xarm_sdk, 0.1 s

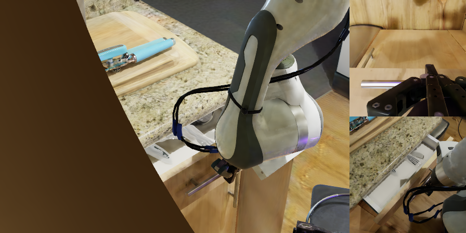R 356 -243 -90, 19 -14 -97, 57 82 -1, 0. Camera 264 629 743, 19 -77 -61, -97 -23 0
arm.set_servo_cartesian([356.1, -242.7, -90.1, -179.3, 13.6, 145.3])
arm.set_gripper_position(0)

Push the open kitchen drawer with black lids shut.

arm.set_servo_cartesian([399.8, -265.6, -91.3, -180.0, 18.3, 145.1])
